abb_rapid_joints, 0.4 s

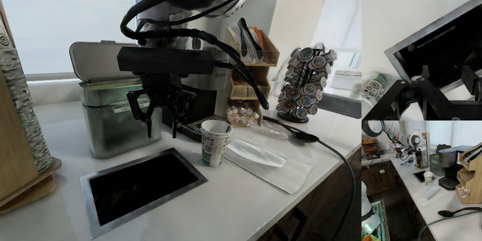R joints 28 21 2 -98 -1 119 62, 566 328 153, -1 0 -100, 52 85 0, 50. Camera 265 497 340, 74 -53 -41, -57 -82 5
MoveAbsJ [28.3,21.2,1.8,-97.6,-1.0,118.6,61.5], vmax, fine, tool0;
g_MoveTo 50.1;

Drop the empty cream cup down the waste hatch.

MoveAbsJ [27.9,21.3,2.1,-97.4,-1.5,118.4,61.5], vmax, fine, tool0;
g_MoveTo 49.9;
